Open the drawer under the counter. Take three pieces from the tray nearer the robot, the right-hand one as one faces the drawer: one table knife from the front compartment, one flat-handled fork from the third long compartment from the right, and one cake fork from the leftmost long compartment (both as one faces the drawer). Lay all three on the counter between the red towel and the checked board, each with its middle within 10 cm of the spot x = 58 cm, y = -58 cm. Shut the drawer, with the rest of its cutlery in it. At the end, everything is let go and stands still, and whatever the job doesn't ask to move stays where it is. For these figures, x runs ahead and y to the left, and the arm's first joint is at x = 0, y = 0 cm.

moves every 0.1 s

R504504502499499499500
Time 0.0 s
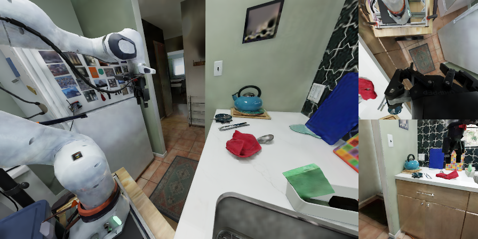C524 R447541399491600498433495574087e393479296

R508508503498499497500
R520520508496497493495
R532530512494495489495
R546545518490493484489
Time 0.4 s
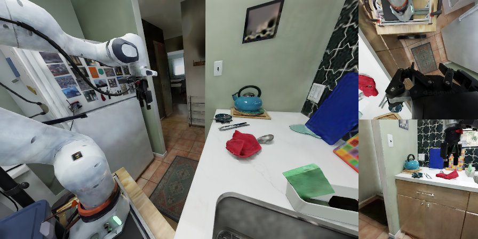C524 R451546400497600495431502572082e395477300

R557555522488492481494
R565562525486491479489
R568565527485491478494
R569566529485491478490
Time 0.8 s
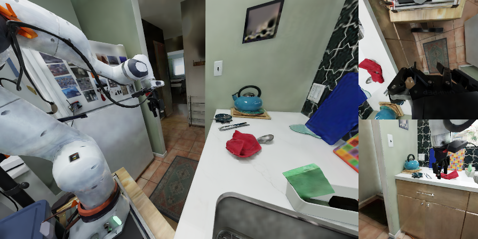C524 R469564406519596482428527564070e403474313

R569566531486491478494
R568565532487491478490
R568564534487491478494
R568563537487491478490
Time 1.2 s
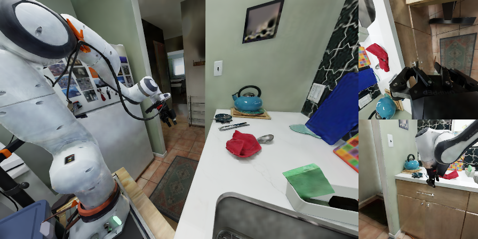C524 R489583411544585470431553549058e418474332

R569564540488492479494
R570566541489492479490
R571567540488493479494
R571566538487493479490
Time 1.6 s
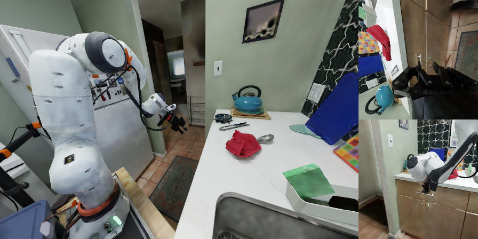C524 R508602419565569466440573534045e438483350

R570565538487494478494
R562557535489495480493
R555549532490495481500
R542534526493497485500
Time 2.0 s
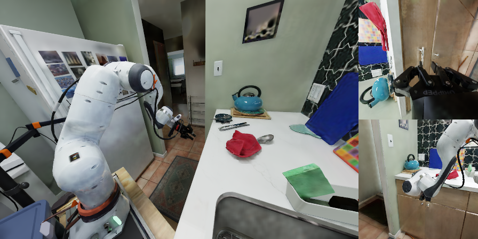C524 R524620426578552464452585520037e452499367

R532520521495498488500
R521507516498499491500
R515497512499500494500
R510493508500500495500
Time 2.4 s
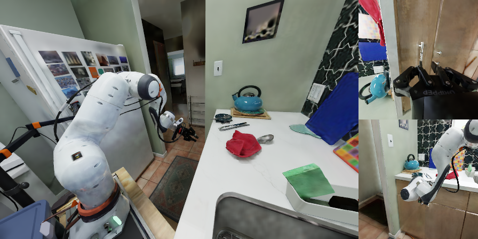C524 R529626429581547464457588517037e455508373

R508491506500500496500
R507492505500500496500
R507493504500500496500
R505495503
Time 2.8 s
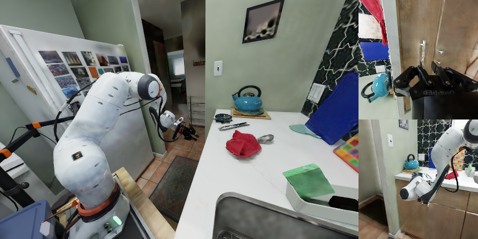C524 R530624430582545464459589517037e455508373

R503498502
hold
hold
hold
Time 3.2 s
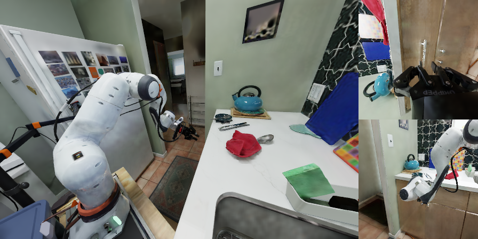C524 R530624431583543464460590517037e455508374

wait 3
R504502498
R509504496
R521512490
R532519485
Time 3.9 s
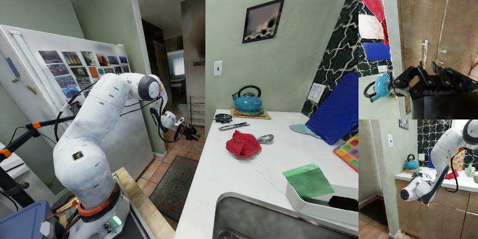C524 R534624429583542463462591516037e456509374

R539526482
R542530482502500503500
R537528486502500503500
R530523490502499503500
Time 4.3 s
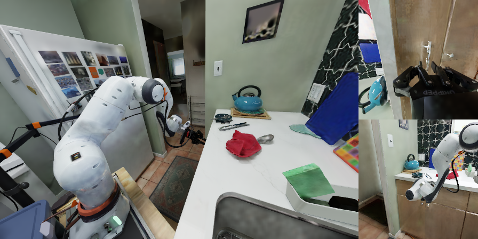C524 R545631423583541462462591516037e460513374

R521518496502499503500
R515515498502499503500
R509511501502499503500
R505508502502499503500
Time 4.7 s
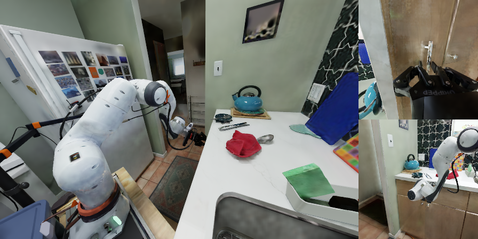C524 R550634421583541462462591516037e463516374

R503506503502499503462
R501505503502499503462
R501505502502499503466
R501505502502499503476
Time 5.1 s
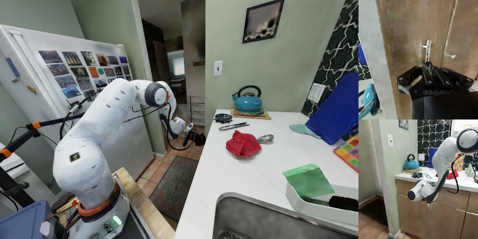C524 R550635421583542463461591516014e463517374

R503501501501499502485
R503500500501499502487
R503500500501499502487
R503500501501499502487
R503500501
R503500500
R503500501
R503500500
R500500502
R498500503
R490500506
R482500510
R468500515
R455500521
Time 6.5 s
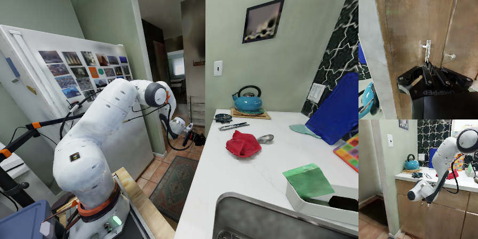C524 R549635422583542463461591516013e463517374

R438500529
R424500535
R411500540502499502490
R403500544502499502490
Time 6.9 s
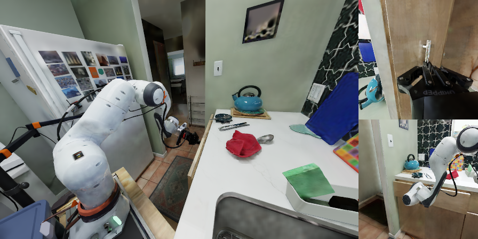C524 R534635428583541462462591516013e457517378

R400500545503499502490
R401499545503499502490
R405499543502499502490
R410499541
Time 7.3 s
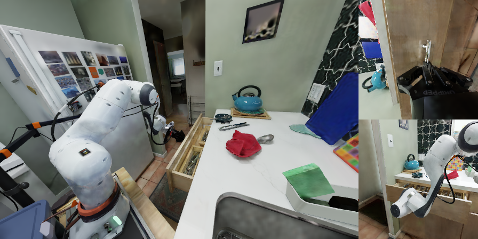C524 R506635440583543465460590516013e446517384

R416499538
R421499536
R428499533
R433499531
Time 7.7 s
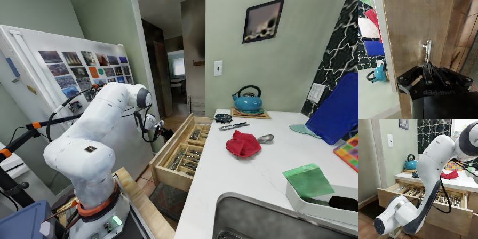C524 R482635451583543466460590517013e436521390

R442499528
R448499525
R458499521
R466499517
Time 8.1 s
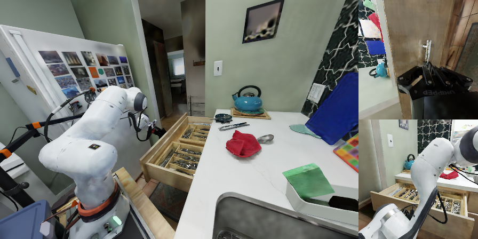C524 R466635458584543466460590517013e429526393

R477499513
R485499509499503501490
R493499506499503501490
R499499504499503501490
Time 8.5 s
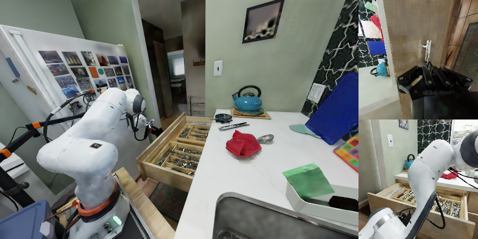C524 R461635460584543466460590517013e426528395

R501499502499502501523
R501499502499502501523
R501499502499502501523
R500500500498501501514
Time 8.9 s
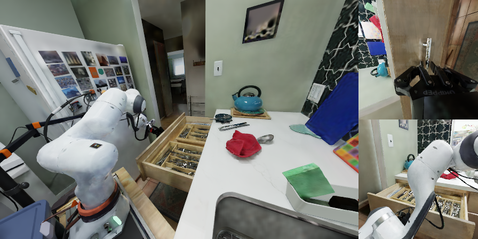C524 R462635461583544465461590519033e426529395

R498501498498501501505
R497501497
R497500496
R497499497
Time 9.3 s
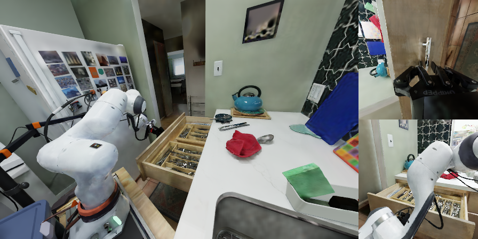C524 R462635461583544465460590518035e426530395

R497498498
R497498499
R498498499
R498499499
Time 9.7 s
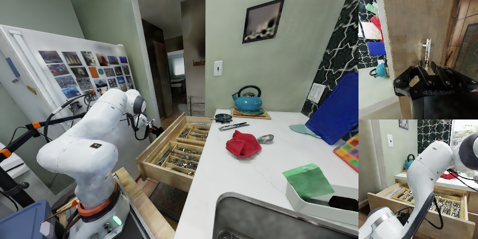C524 R461635460582544464460590517035e425530395

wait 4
R496497502
R492494504
R479485509
R468477514
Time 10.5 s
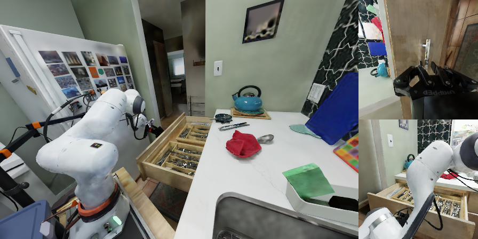C524 R458633462582543464460590518035e424529395

R471460512507508504500
R479445509514516507500
R494432503521524510500
R507424498525529511500
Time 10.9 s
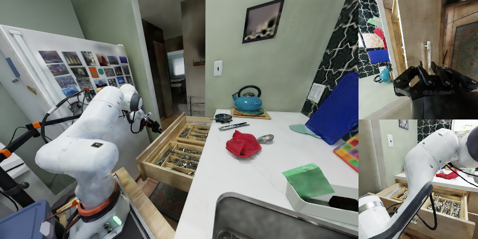C524 R451619464573553458458584534035e423523393

R517429487527532511500
R521437478528533511500
R528453462528532510500
R533466450529531509500
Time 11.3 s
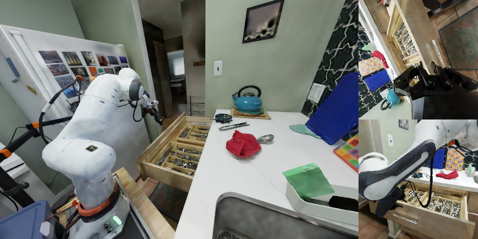C524 R457600461549573453465566567035e432506382

R541481433528531508500
R547491420528532508500
R550498410528532507500
R550501405527532507500
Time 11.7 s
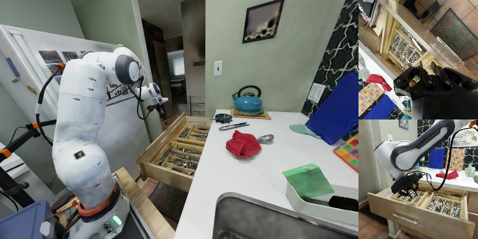C524 R471596444524590463484542590035e438488361

R549503404527533506500
R548505406527533506500
R547516416526530505500
R546527425524528505500
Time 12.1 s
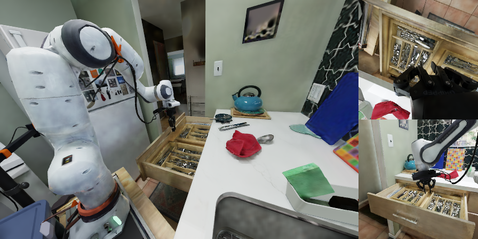C524 R487598422506598482513517598035e433477341

R539537442520523504494
R532543457516518503494
R521536474511512501494
R513529485507508500500
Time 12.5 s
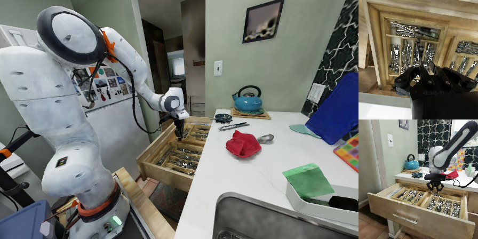C524 R496609409499600496531504595028e433476336

R507518493504504500500
R504511497503502499500
R503506497
R503504497
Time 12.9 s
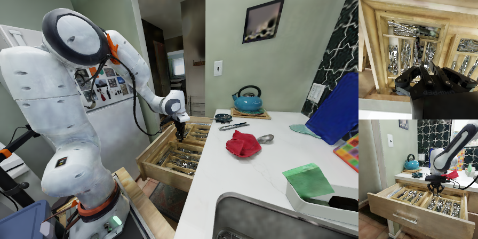C524 R497611409499600498533502594027e435476337

R503504496
R502504496
R502504495
R501503496
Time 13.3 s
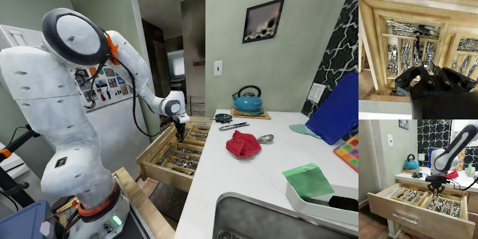C524 R498612408500600499533501594027e435476337

R501501497
hold
hold
hold
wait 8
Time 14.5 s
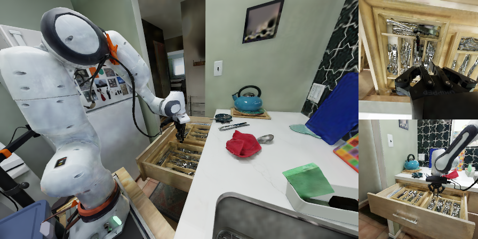C524 R498612408500600500533500594027e435476337

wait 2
R497505498
R495509496
R489522490
R485533487
R484541486
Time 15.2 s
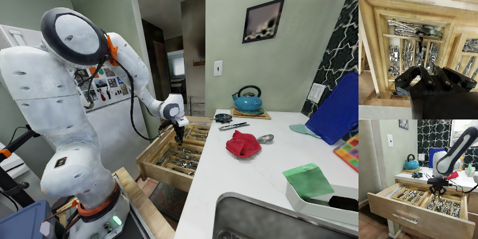C524 R495617405500600500533500594027e435477337

R485545488
R491541494
R497536498
R501530502
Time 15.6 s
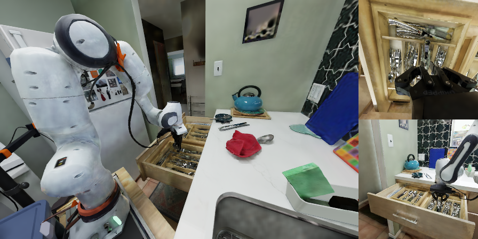C524 R491627401499600500533500595027e439478339

R502526504
R502524505
R502523506
R502522506
